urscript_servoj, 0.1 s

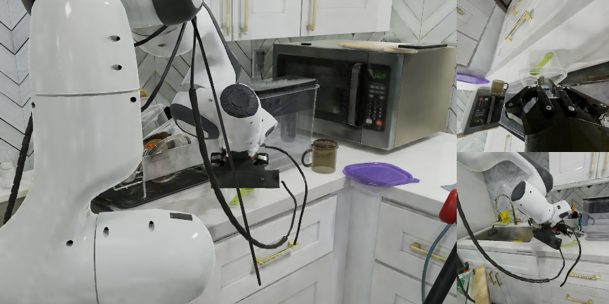R joints 7 4 -21 -130 108 171 -113, 601 -198 81, 74 -6 -67, 8 100 0, 26. Camera -475 -126 474, 95 -4 -30, -4 -100 0
servoj([0.1209, 0.0753, -0.3672, -2.2616, 1.8807, 2.9844, -1.9737])
rq_move(180)

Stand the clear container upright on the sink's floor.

servoj([0.1207, 0.0753, -0.3672, -2.2616, 1.8772, 2.9842, -1.9688])
